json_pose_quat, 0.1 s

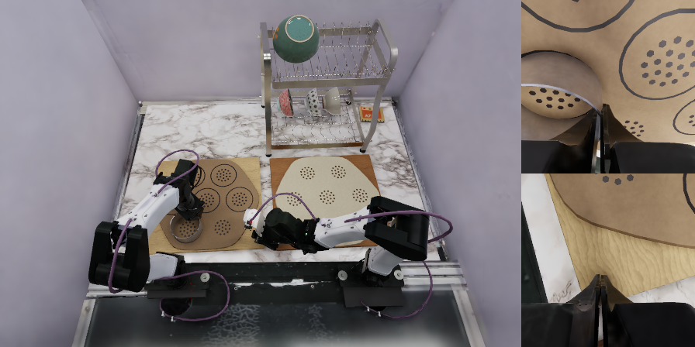R 118 51 31, 19 75 -63, 97 -25 0, 0. L 201 258 49, 18 8 -98, 72 -69 7, 5. Camera -165 40 972, 50 0 -87, -1 -100 0
{"right": {"position": [0.118, 0.051, 0.031], "rotation": [0.261, -0.715, -0.553, -0.338], "gripper": 0.000}, "left": {"position": [0.201, 0.258, 0.049], "rotation": [0.003, -0.913, -0.397, -0.098], "gripper": 0.005}}

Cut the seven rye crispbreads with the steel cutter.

{"right": {"position": [0.111, 0.033, 0.008], "rotation": [0.238, -0.730, -0.564, -0.303]}, "left": {"position": [0.195, 0.249, 0.068], "rotation": [-0.009, -0.927, -0.363, -0.094], "gripper": 0.000}}
